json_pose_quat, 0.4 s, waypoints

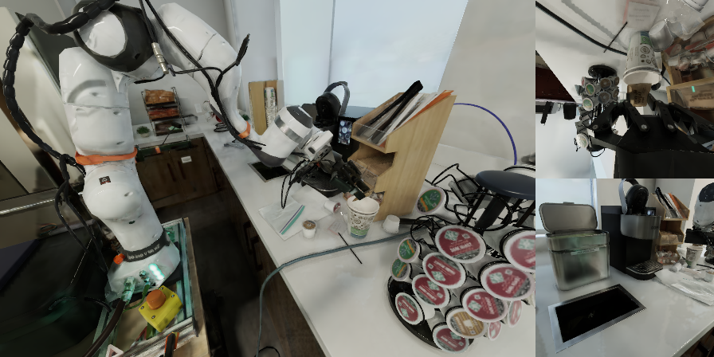R 624 -263 170, 33 -73 -60, 91 42 -2, 43. Camera 203 -554 488, 34 80 -49, 90 -43 -8
{"arm": {"position": [0.624, -0.263, 0.170], "rotation": [0.375, 0.476, 0.756, -0.248], "gripper": 0.043}}

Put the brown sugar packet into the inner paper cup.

{"arm": {"position": [0.637, -0.262, 0.177], "rotation": [0.413, 0.473, 0.729, -0.271], "gripper": 0.004}}
